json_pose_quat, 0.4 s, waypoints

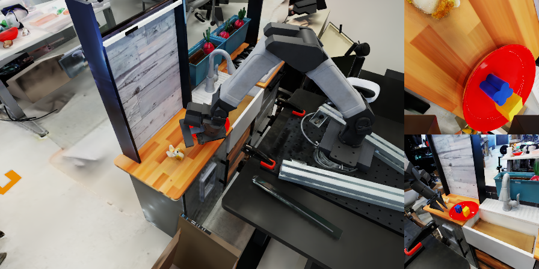R 397 94 176, 37 -33 -87, 67 -56 49, 25. Camera 90 680 880, 37 -57 -74, -84 -54 0
{"arm": {"position": [0.397, 0.094, 0.176], "rotation": [0.235, 0.876, 0.408, 0.101], "gripper": 0.025}}

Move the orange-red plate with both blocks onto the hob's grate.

{"arm": {"position": [0.410, 0.085, 0.126], "rotation": [0.234, 0.876, 0.409, 0.100]}}
